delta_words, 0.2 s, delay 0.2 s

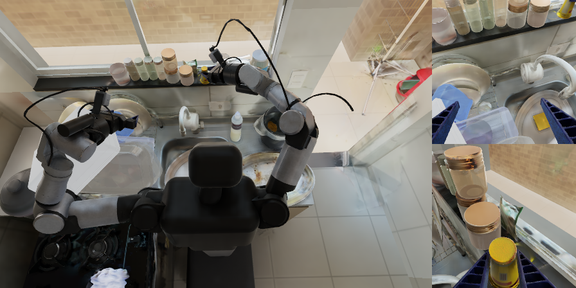R -70 746 790, -73 37 58, 62 0 79, 33. L -373 697 516, 18 57 80, 97 2 -23, 103. Camera 1296, -2 88 48, 100 2 0

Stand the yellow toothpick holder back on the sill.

R left 13 down 14 away 32 tipaway 0 close 11
